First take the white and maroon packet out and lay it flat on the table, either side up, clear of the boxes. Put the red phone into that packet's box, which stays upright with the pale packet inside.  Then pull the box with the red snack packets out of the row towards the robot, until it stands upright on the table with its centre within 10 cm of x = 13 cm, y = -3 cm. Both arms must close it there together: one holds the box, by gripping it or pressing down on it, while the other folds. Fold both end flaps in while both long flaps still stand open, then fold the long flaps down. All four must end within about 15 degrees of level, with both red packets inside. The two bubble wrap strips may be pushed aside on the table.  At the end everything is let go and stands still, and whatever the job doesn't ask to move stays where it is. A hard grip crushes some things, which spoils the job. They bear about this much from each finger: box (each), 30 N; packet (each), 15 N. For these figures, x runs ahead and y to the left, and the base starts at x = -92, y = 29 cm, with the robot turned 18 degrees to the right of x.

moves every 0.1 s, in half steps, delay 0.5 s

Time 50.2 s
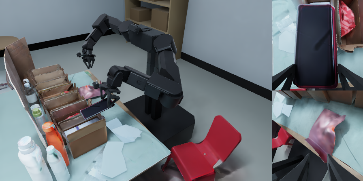C535 R407678584515575436422549540032e429603676 L457659447463590477446500584079e542629435

L465488504497496500490
L468492507
L463492513
L469490509e470468508
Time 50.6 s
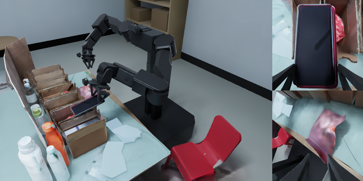C535 R407678584515575436422549540032e429603675 L443657453464590477444499583079e526625436

L477490501500496500490e478460504
L484484496
L480488500
L482494504
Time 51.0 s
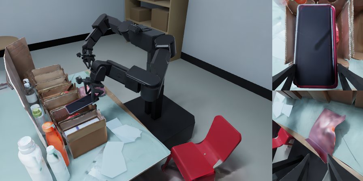C535 R407678584515575436422549540032e429603676 L436656456465591476443500582079e518619438

L483494503e487468505
L483492503e487460505
L489482495
L492488497
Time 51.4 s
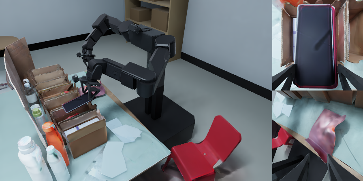C535 R407678584515575436422549540032e429603676 L432655457466591476442501582079e513614439

hold
hold
L476498520504498498490
L455498539506498495490
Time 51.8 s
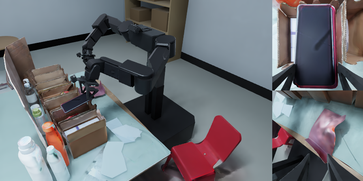C535 R407678584515575436422549540032e429603676 L429655458467591476442501582079e510610440

L436494555505500494490
L437494553505500494490e426466545
L443496545505498494490e434464544
L442490532501496496490
L440494538504496495490
